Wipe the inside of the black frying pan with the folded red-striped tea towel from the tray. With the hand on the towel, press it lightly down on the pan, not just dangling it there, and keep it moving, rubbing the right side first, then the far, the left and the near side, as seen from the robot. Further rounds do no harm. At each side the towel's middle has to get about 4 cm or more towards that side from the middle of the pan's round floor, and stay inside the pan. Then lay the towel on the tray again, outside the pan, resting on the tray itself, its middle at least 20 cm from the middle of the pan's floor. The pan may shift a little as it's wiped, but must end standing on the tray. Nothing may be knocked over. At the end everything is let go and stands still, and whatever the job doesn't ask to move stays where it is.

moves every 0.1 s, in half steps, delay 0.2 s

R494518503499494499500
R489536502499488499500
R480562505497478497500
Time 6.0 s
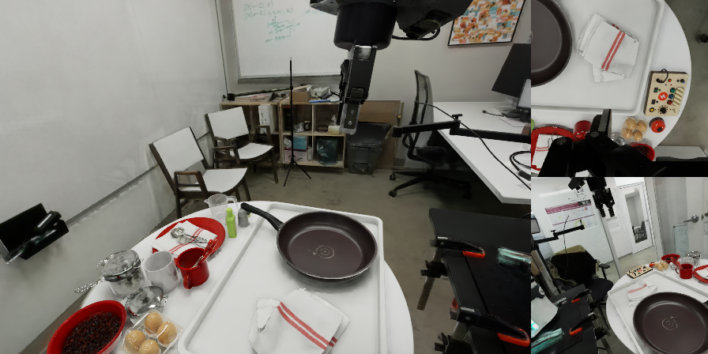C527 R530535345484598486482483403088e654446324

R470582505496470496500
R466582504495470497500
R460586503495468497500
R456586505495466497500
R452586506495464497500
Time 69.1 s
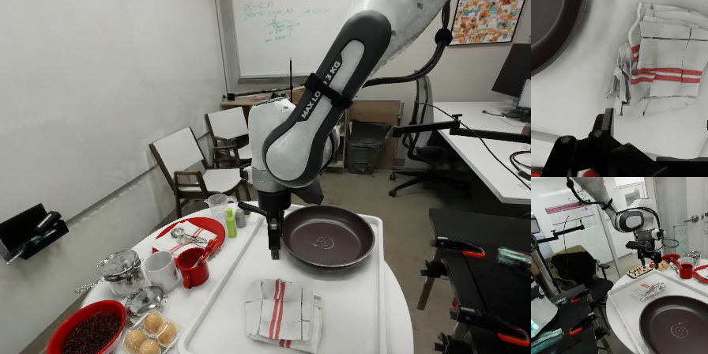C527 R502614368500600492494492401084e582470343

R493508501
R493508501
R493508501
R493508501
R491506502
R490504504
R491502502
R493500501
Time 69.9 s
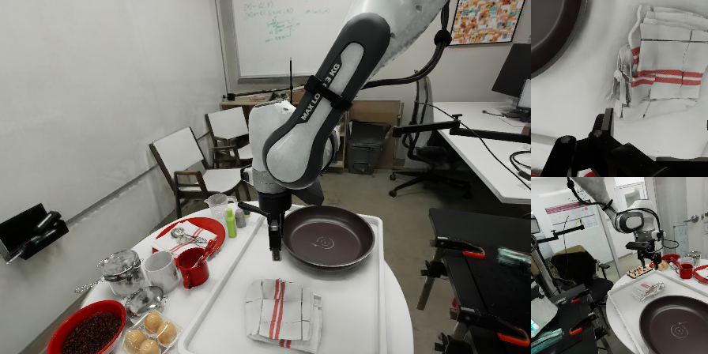C527 R502615368501600492494492401084e581470344

hold
hold
hold
hold
hold
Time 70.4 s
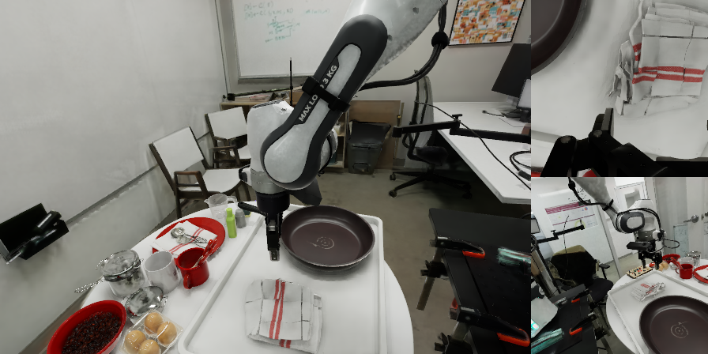C527 R501615369500600492494492401084e581471344

hold
hold
hold
hold
hold
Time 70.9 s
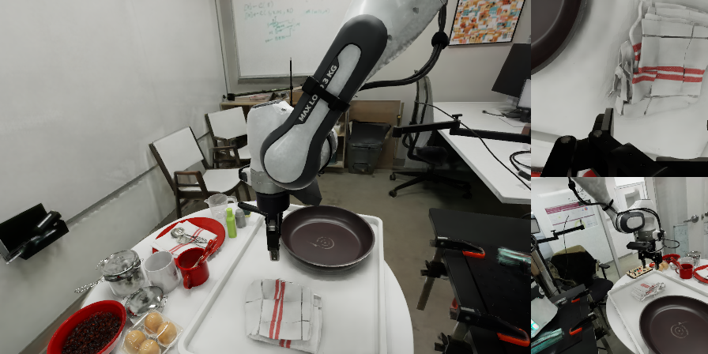C527 R501615369500600492494492401084e581471344

hold
hold
hold
hold
hold
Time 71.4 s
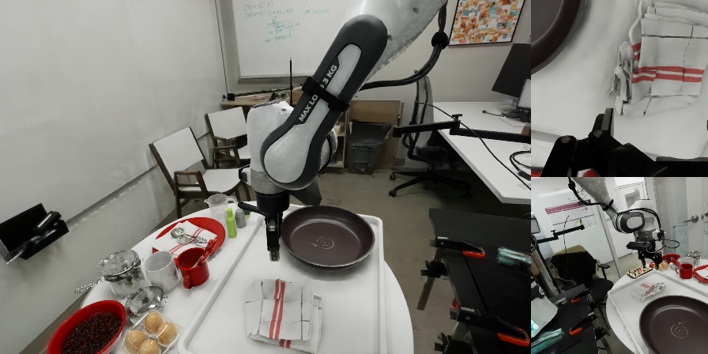C527 R501615369500600492494492401084e581471344

done
